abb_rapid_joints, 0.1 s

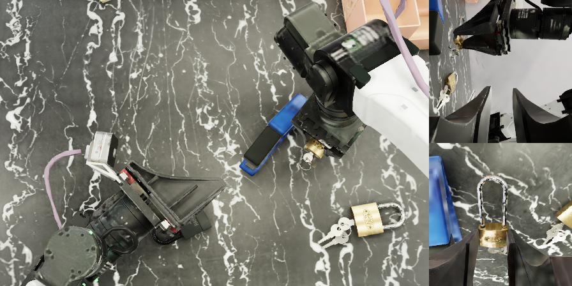R joints 25 112 89 -70 14 71, 317 -169 72, 6 -25 -97, -72 -68 13, 29. L joints -39 101 19 84 15 -91, 256 0 141, 60 -80 2, -1 2 100, 20. Camera 160 10 750, 24 -3 -97, -10 -100 1
T_ROB_R: MoveAbsJ [25.2,112.1,89.0,-70.3,13.8,71.2], vmax, fine, tool0;
T_ROB_R: g_MoveTo 28.8;
T_ROB_L: MoveAbsJ [-38.6,101.4,18.5,83.8,14.7,-90.8], vmax, fine, tool0;
T_ROB_L: g_MoveTo 19.9;

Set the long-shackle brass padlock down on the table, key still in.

T_ROB_R: MoveAbsJ [21.9,110.8,82.1,-63.9,15.0,65.8], vmax, fine, tool0;
T_ROB_R: g_MoveTo 0.0;
T_ROB_L: MoveAbsJ [-38.8,101.5,18.5,83.3,14.7,-90.2], vmax, fine, tool0;
T_ROB_L: g_MoveTo 20.2;
